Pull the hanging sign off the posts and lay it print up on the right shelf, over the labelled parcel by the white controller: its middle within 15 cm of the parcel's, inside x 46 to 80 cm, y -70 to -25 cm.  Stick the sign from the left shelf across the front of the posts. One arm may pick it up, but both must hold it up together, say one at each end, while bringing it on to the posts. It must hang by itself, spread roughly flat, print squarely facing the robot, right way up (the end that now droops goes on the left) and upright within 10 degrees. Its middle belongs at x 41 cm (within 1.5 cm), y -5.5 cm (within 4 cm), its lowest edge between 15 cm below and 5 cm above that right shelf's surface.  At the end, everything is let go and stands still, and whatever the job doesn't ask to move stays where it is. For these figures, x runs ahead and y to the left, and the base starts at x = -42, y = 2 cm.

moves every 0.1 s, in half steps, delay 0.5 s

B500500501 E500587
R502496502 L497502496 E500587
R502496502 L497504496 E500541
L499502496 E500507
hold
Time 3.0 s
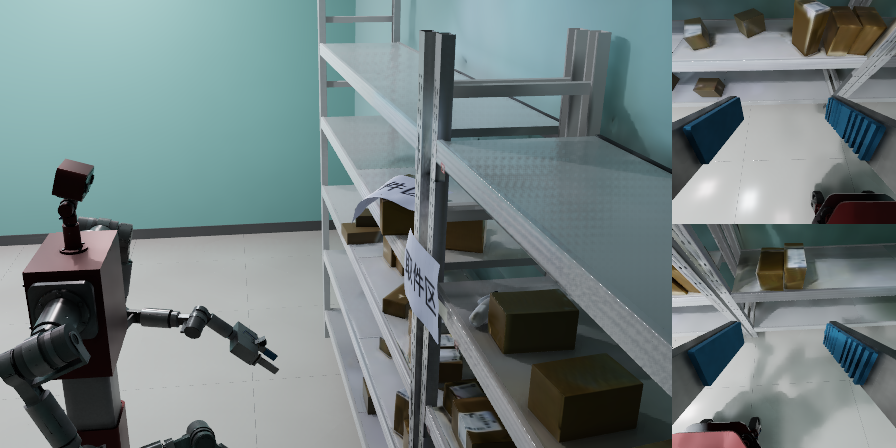C520 R485810596573568507509501400074e368770577 L451821781575566510513500401075e329773771 E500519

L499502496
R500486500e500486500 L500488498e500486500
R500472500e500472500 L500472500e500472500
R500464500e500464500 L500464500e500464500
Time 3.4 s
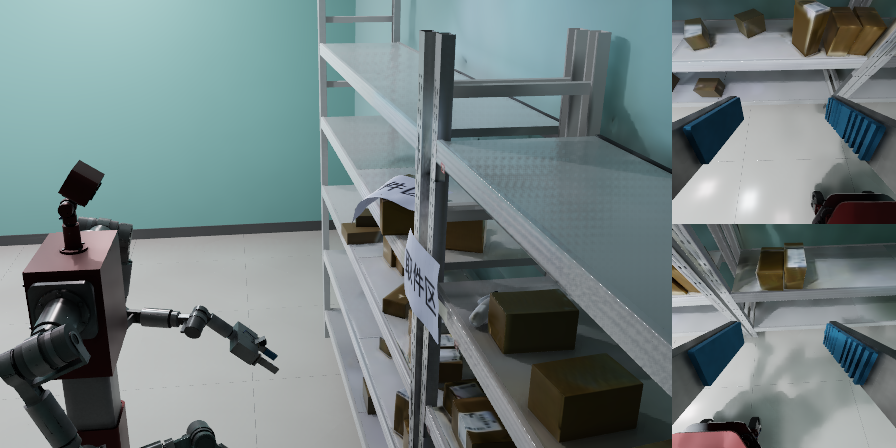C520 R485810596573568507509501400074e368770577 L451821782575566510513500401075e329772771 E500534

R500464500e500464500 L498466500e500464500
R500464500e500464500 L498466498e500464500
R500466500e500466500 L500466498e500466500
R500466500e500466500 L500464498e500466500
R500464500e500464500 L500464500e500464498
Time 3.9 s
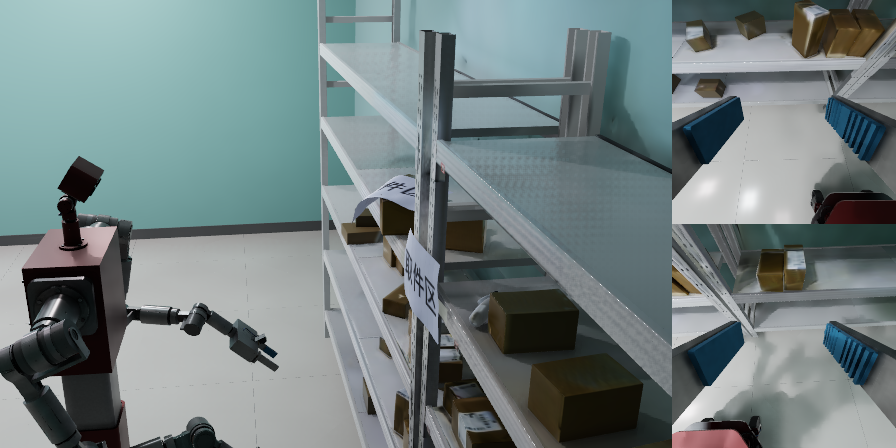C520 R485807596573568507509501400074e368766577 L451818782575566510513500401075e329769771 E500534

R500464500e500464500 L500466500e500464498
R500464500e500464500 L500466498e500464500
R500464500e500464500 L500466498e500464500
R500464500e500464500 L500464500e500466500
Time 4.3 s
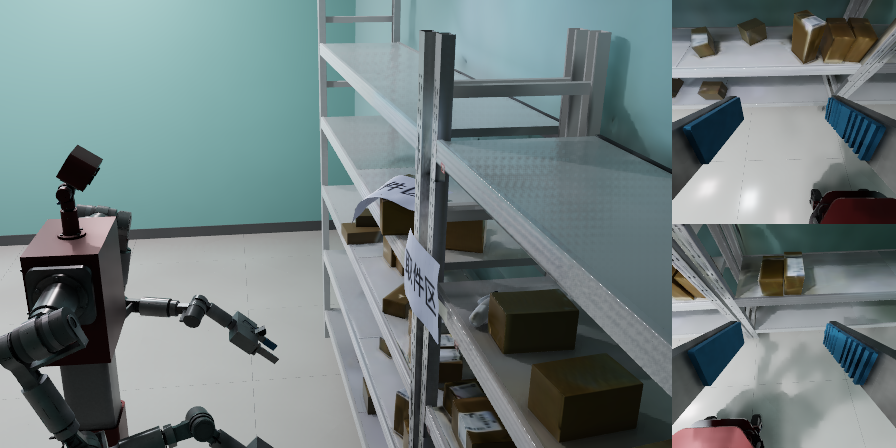C520 R485800596573568507509501400074e368759577 L451811782575566510513500401075e329762771 E500534

R500466500e500466500 L498464500e500466500
R500466500e500464500 L498466498e500466500
R500464500e500464500 L500464498e500464500
R500464500e500464500 L500464500e500464500
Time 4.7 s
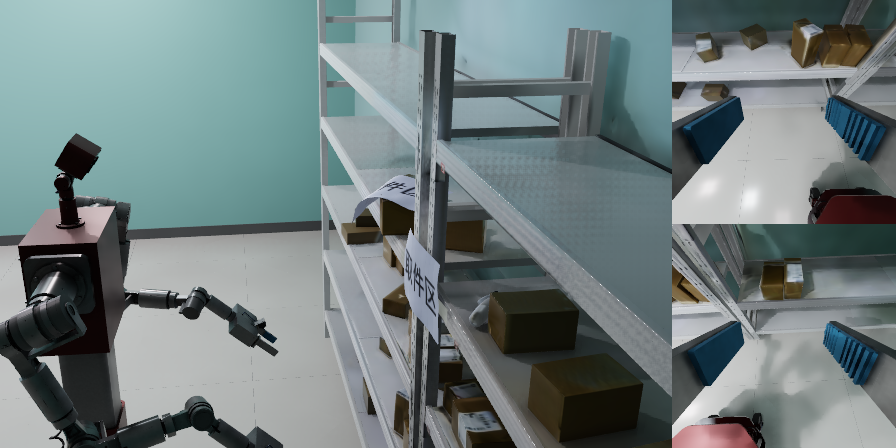C520 R485793596573568507509501400074e368752577 L451804782575566510513500401075e329755771 E500534

R500464500e500464500 L500466500e500464498
R500464500e500464500 L500466498e500466498
R500464500e500466500 L498464498e500466500
R500466500e500464500 L500464500e500464500
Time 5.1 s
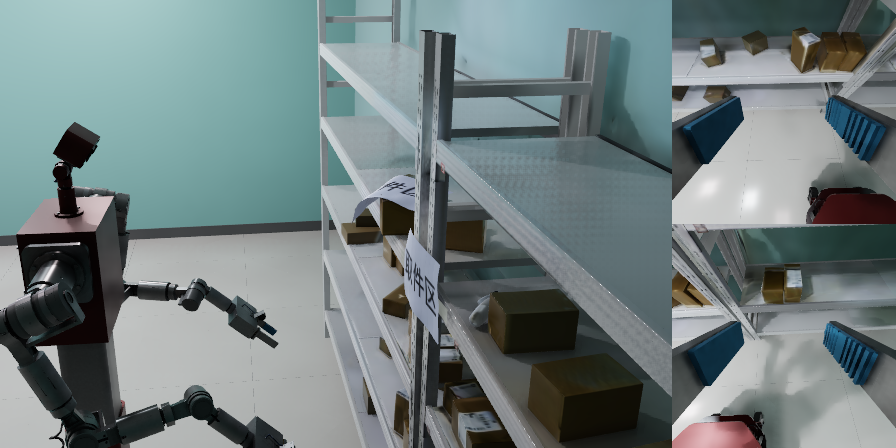C520 R485786596573568507509501400074e368745577 L451797782575566510513500401075e329748771 E500534

R500466500e500464500 L500466500e500464500
R500464500e500464500 L500466498e500464500
R500464500e500464500 L500464498e500466500
R500464500e500464500 L500464500e500466500
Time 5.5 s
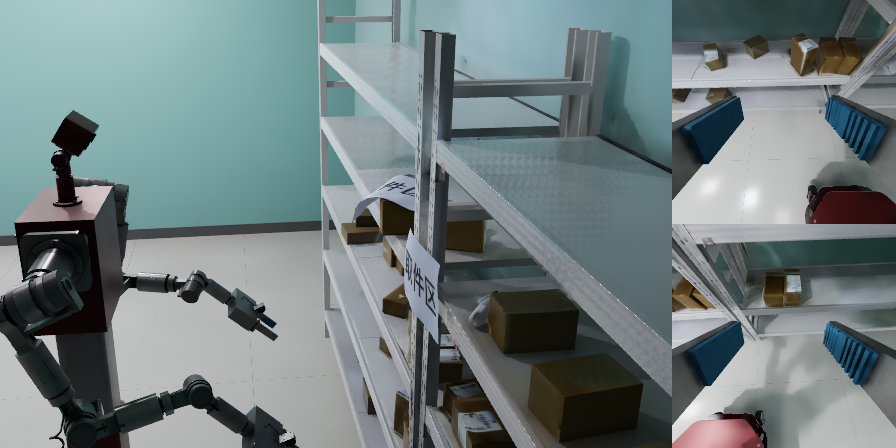C520 R485779596573568507509501400074e368738577 L451790782575566510513500401075e329741771 E500534

R500464500e500464500 L498466500e498466500
R500464500e500464500 L498464498e498464500
R500464500e500464500 L500464498e500464498
R502464500e500464500 L500466500e500464498
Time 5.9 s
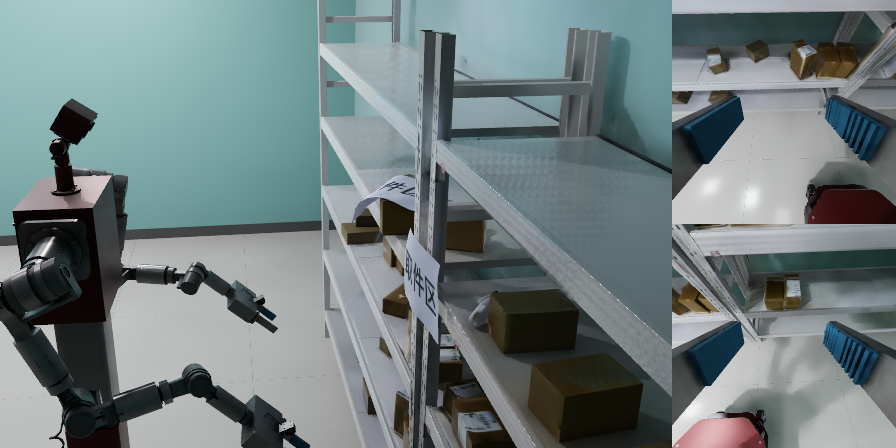C520 R485772596573568507509501400074e368731577 L451783782575566510513500401075e329734771 E500534

R502464500e500466500 L500466500e500466500
R500464500e500466500 L500464498e500466500
R500480500e498478500 L500478498e500478500
R500494500e500492500 L500492500e500492500
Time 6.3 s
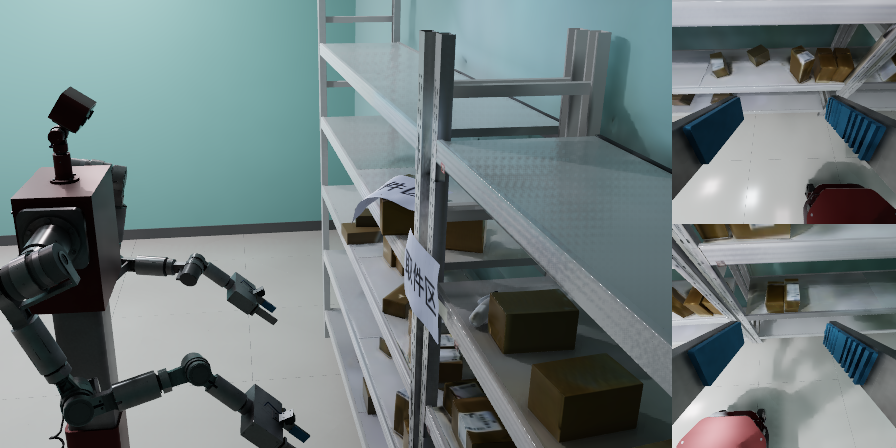C520 R485765596573568507509501400074e368724577 L451776782575566510513500401075e329727771 E500534

Re500498500 Le500498500
Re500498500 Le498498500
Re500498500 Le498498500
hold
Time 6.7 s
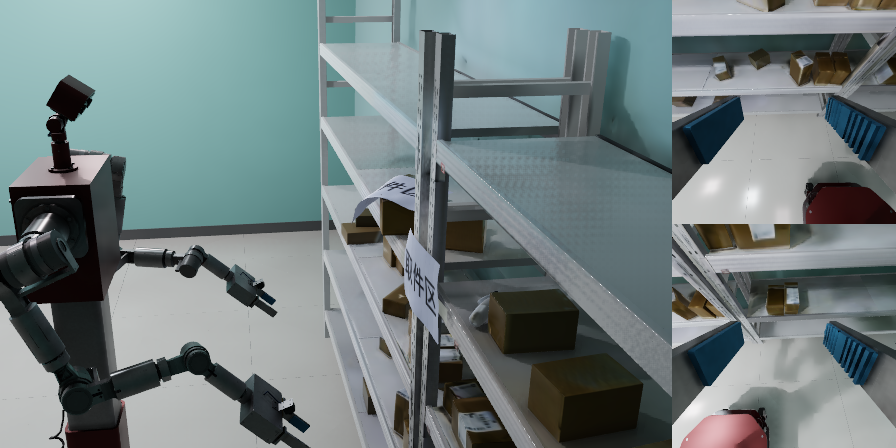C520 R485758596573568507509501400074e368718577 L451769782575566510513500401075e329721771 E500534

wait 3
R502488500501500494500 L498492502496500499500
R502478500502498488500 L499482506492500499500
R504458501503498474500e464502463 L498462516482500500500
R508440501505496462500e451502457 L495446522474500499500
R508420499507494448500 L494428530468498498500
R510402499510494439500 L494414531460498499500
R510392501508494435500 L493406539458500499500
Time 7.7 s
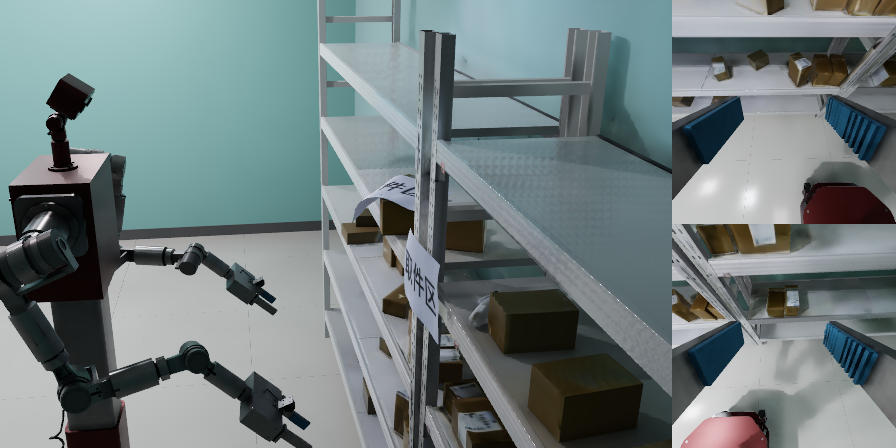C520 R486757597575566508510501400074e366718577 L451767781575566508513497401075e329720773 E500534

R507392505511494433500 L493402537454500496500
R505396511510488439500 L493402537454498496500
R502394512509486443500 L493398539454498498500
R495404522505478460486e528500483 L493400535454500498500
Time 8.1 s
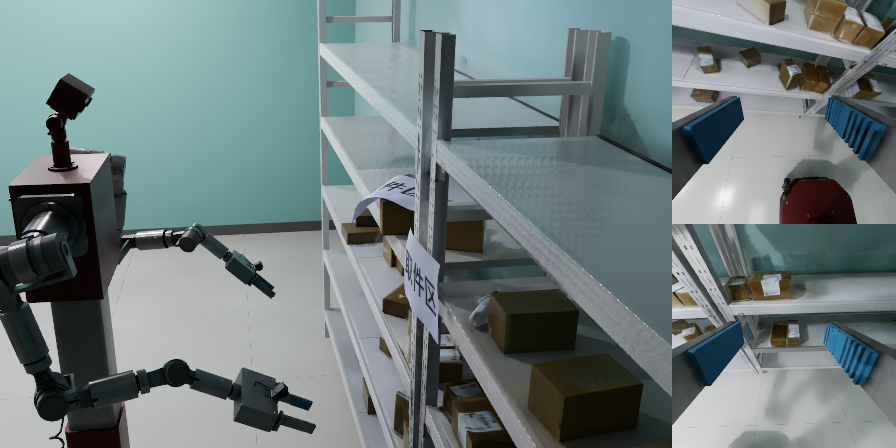C520 R488741596592537513513502401074e356719574 L449755786575565494514476404075e328716788 E500534

R489414527501470476486 L493400535454500496500
R479426538493458491494 L495396540454498496500
R470436547489450505500 L495394540454498496500
R466444548484448512500 L493394537454500496500
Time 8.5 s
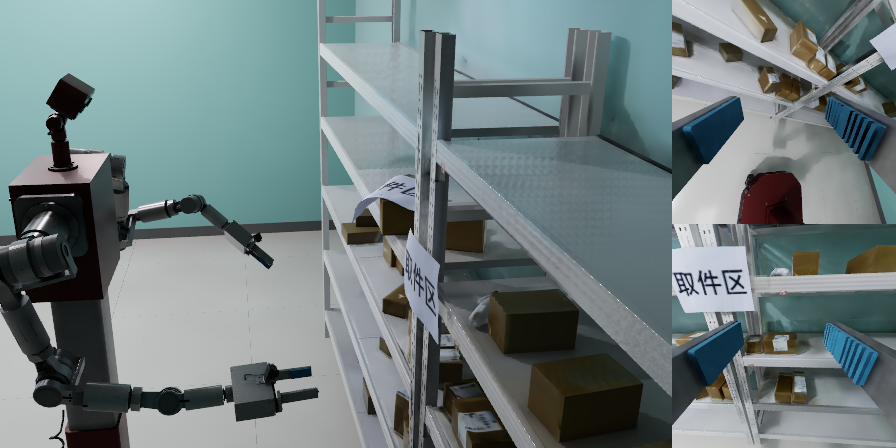C520 R490719598597490521521501402074e351720586 L448734794577558473513444418075e327704808 E500534

R465448550484446516500 L493396537454500496500
R466446548482446514500 L495398538456498496500
R466446546482448512500 L495400538456498496500
R473456537487458510500 L494418530464500497500
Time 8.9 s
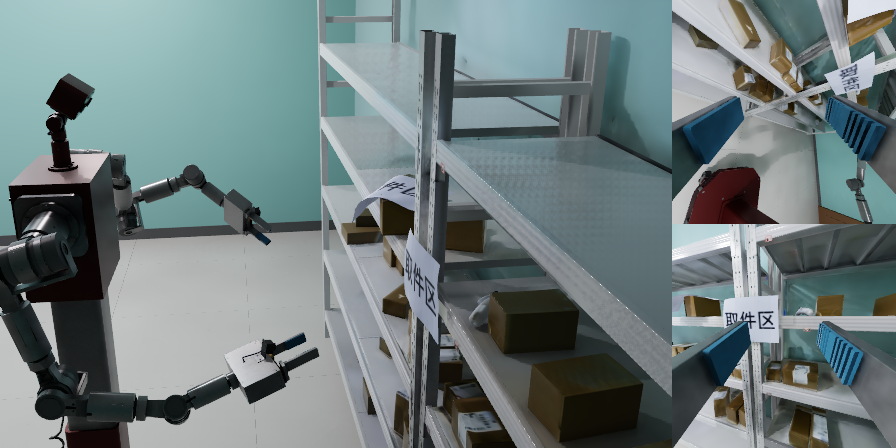C520 R487700605586476545546499411062e357718571 L446713802578544456513419443075e328695817 E500534

R478462529491466509500 L495432524472500498500
R485474520493476505500 L498454516482500498500
R493482511496486503500 L499472510488500498500
R495490507498494502500 L499486506494500499500
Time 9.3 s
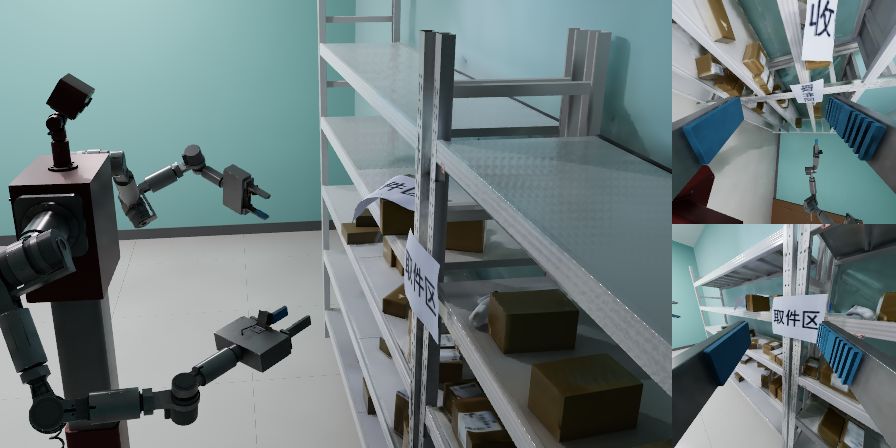C520 R479689616562491578578498437061e369704543 L445691810579525444511404473074e332691820 E500534

R498496502 L500496502
hold
hold
B505500500
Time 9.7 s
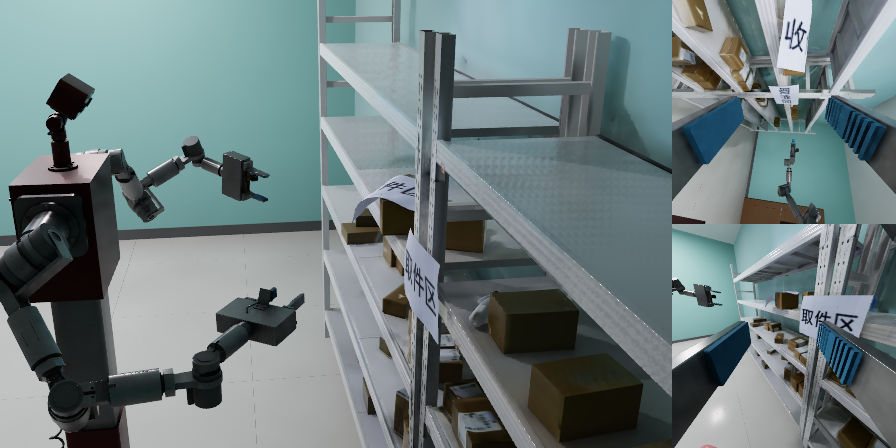C520 R475682623543499590590500457061e380694536 L444679815580513441510401491074e336688822 E500534

B510500500
B515499500
B518499500
B518499500
B518498500
B518498500
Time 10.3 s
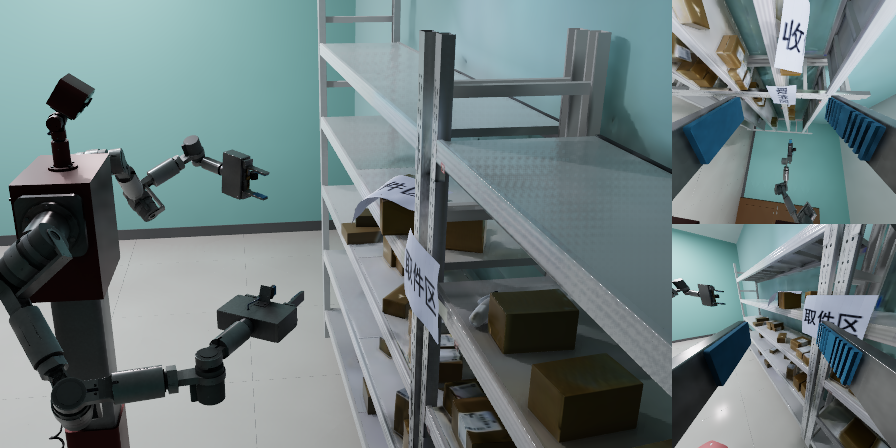C520 R475681623542500591591500458061e382692536 L444678816580512441510401493074e336687822 E500534

B518498500
B518498500
B518498500
B519498500
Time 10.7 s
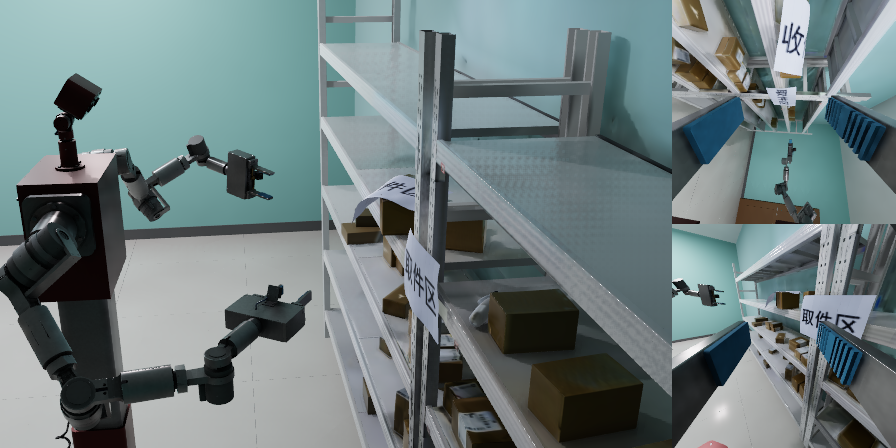C520 R479681624542500591591500458061e387692536 L448678816580512441510401493074e341687823 E500534

B519498500
B519498500
B518498500
B518498500
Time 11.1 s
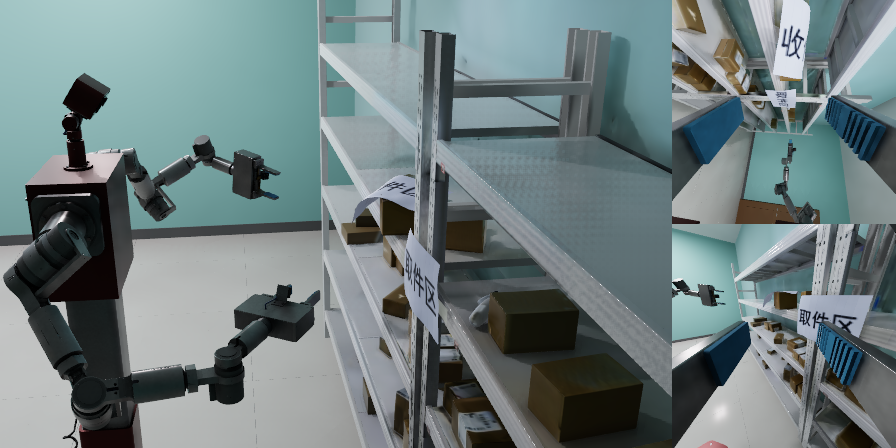C520 R484681624542500591591500458061e391692536 L453678816580512441510401493074e345687823 E500534

B518498500
B518498500
B518498500
B518498500
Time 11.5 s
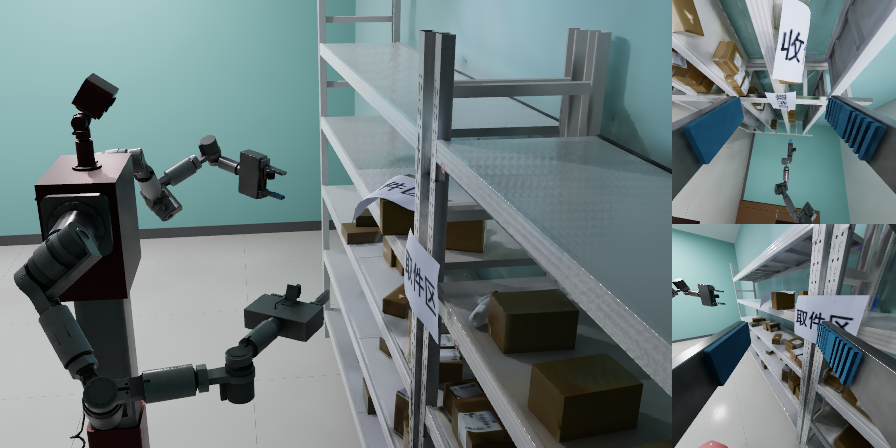C520 R489681624542500591591500458061e396692537 L458678817580512441510401493074e350687823 E500534

B519498500
B519498500
B519498500
B518498500
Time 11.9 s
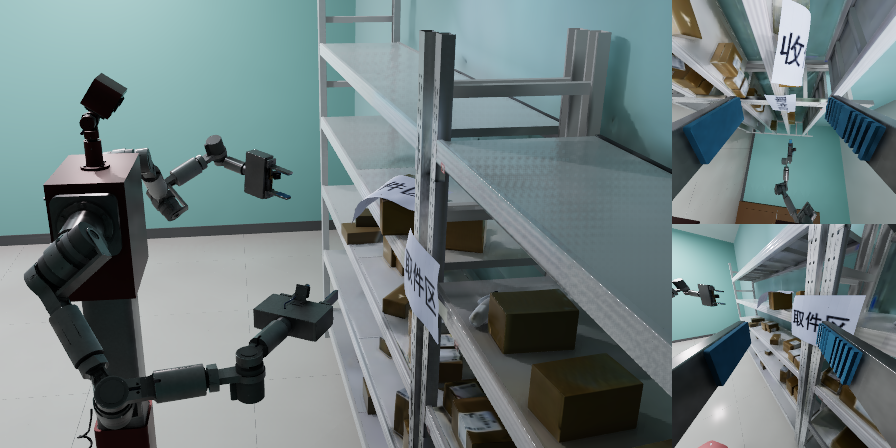C520 R494681624542500591591500458061e401692537 L463678817580512441510401493074e355687824 E500534

B518498500
B518498500
B518498500
B519498500
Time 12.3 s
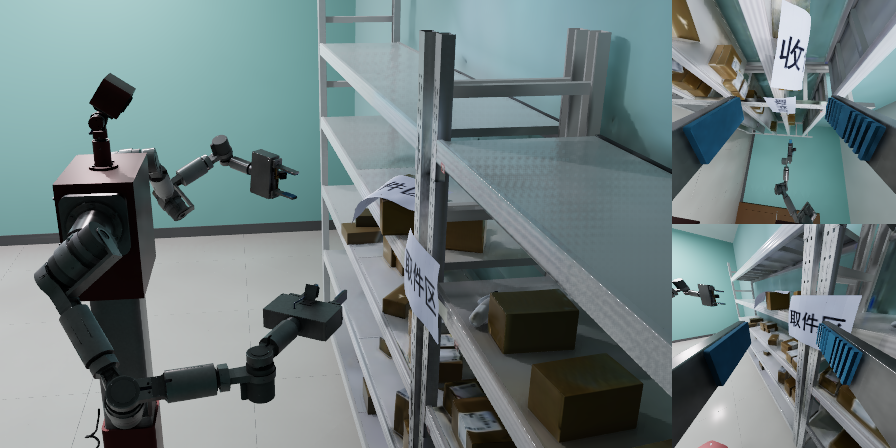C520 R499681625542500591591500458061e406692537 L468678817580512441510401493074e360687824 E500534

B518498500
B519498500
B518498500
B518498500
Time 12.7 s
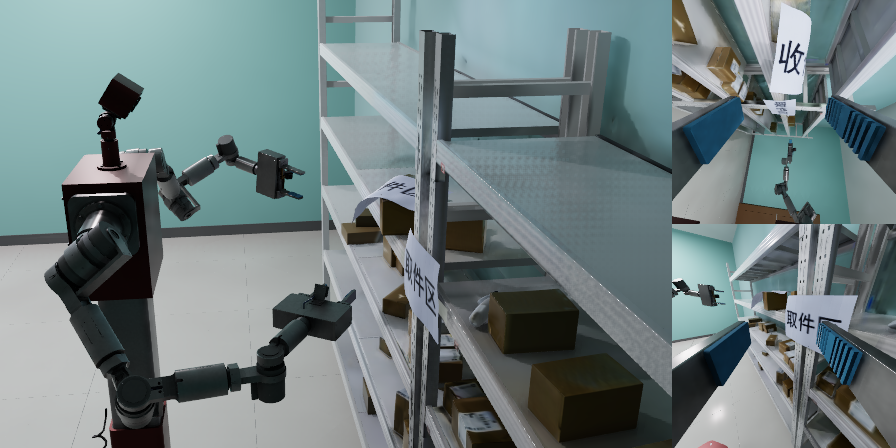C520 R504681625542500591591500458061e411692538 L473678818580512441510401493074e365687824 E500534

B518498500
B518498500
B519498500
B519498500
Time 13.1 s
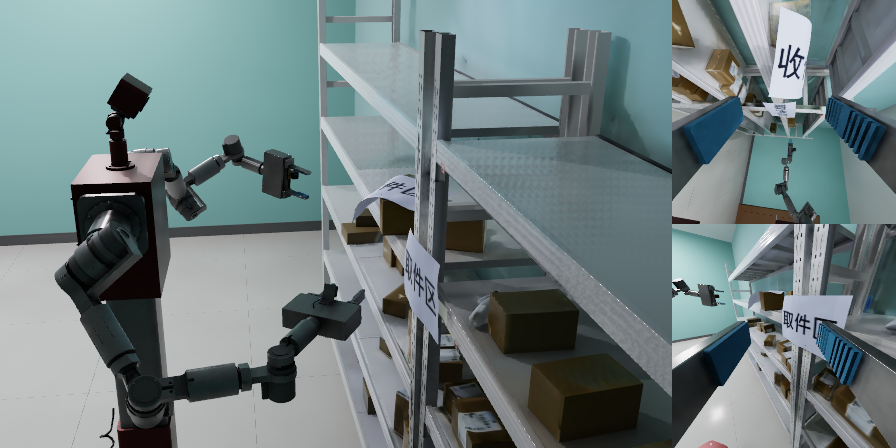C520 R509681625542500591591500458061e416692538 L478678818580512441510401493074e370687825 E500534

B519498500
B518498500
B518498500
B518498500
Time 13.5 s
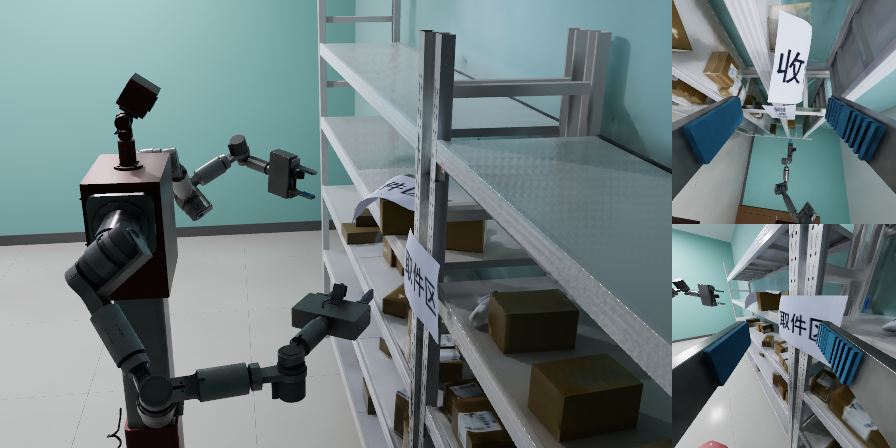C520 R514681626542500591591500458061e421692538 L483678818580512441510401493074e375687825 E500534

B518498500
B519498500
B519498500
B519498500
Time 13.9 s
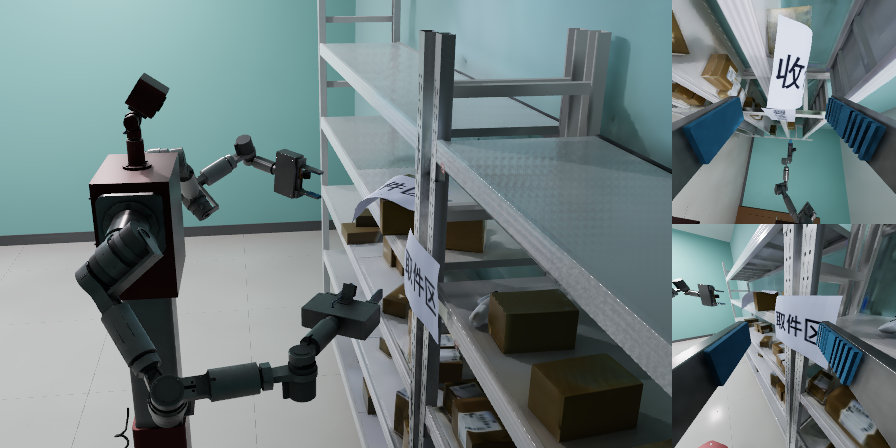C520 R519681626542500591591500458061e426692538 L488678818580512441510401493074e380687825 E500534

B518498500
B518498500
B518498500
B518498500
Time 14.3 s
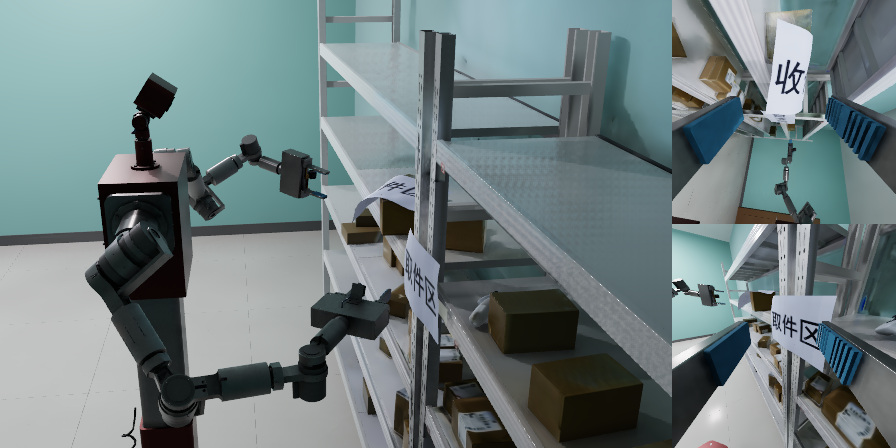C520 R523681626542500591591500458061e431692539 L493678819580512441510401493074e385687825 E500534

B519498500
B518498500
B518498500
B518498500
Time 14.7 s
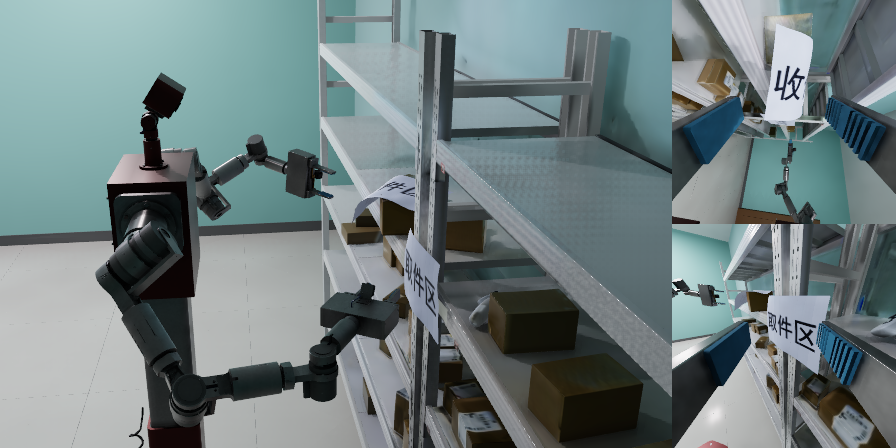C520 R528681626542500591591500458061e436692539 L497678819580512441510401493074e390687826 E500534

B518498500
B519498500
B519498500
B519498500
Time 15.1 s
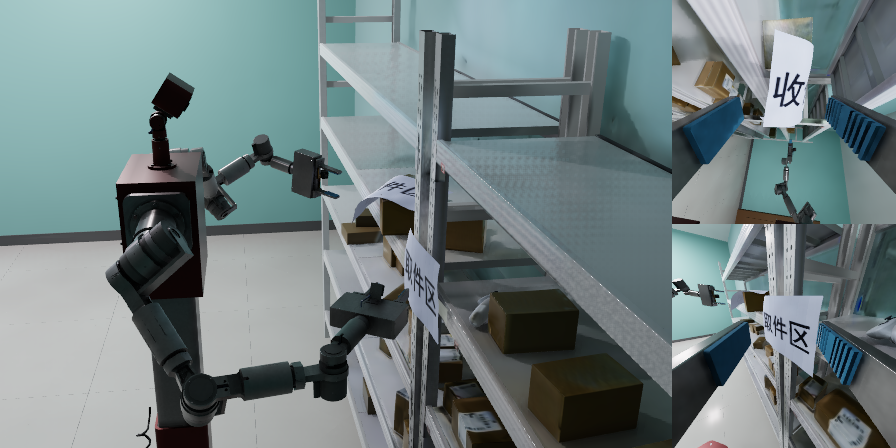C520 R533681627542500591591500458061e441692539 L502678819580512441510401493074e395687826 E500534

B518498500
B518498500
B518498500
B518498500
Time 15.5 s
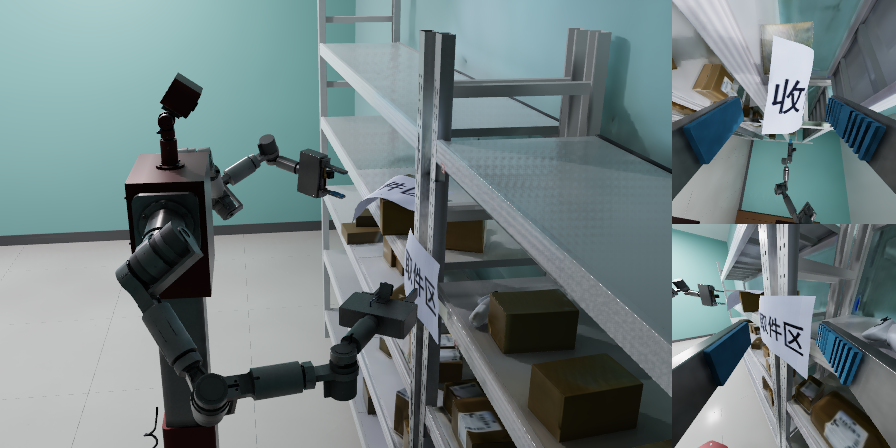C520 R538681627542500591591500458061e446692540 L507678820580512441510401493074e400687826 E500534

B519498500
B514498500
B509498500
hold
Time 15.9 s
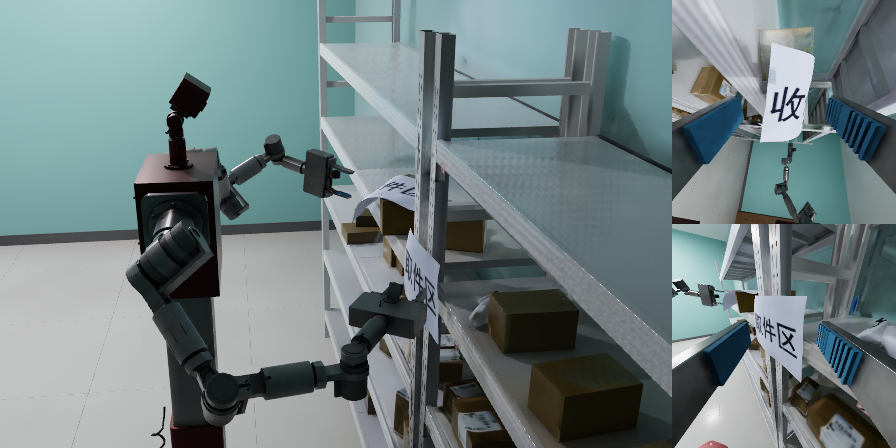C520 R543681627542500591591500458061e450692540 L512678820580512441510401493074e405687827 E500534

hold
hold
hold
R505500509500498500489
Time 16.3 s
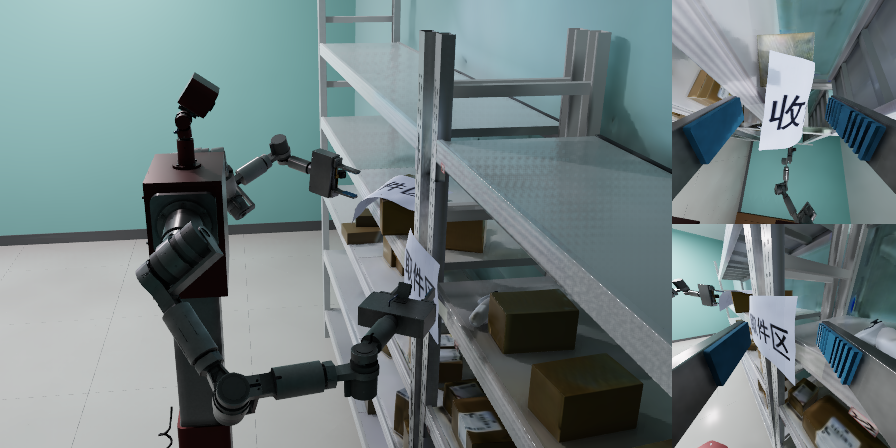C520 R548681627542500591591500458061e455692540 L517678820580512441510401493074e409687827 E500534

R508500515500498500489
R516498534500496500500
R522500547500494500500
R528498562500490500500
R532498569502490500500
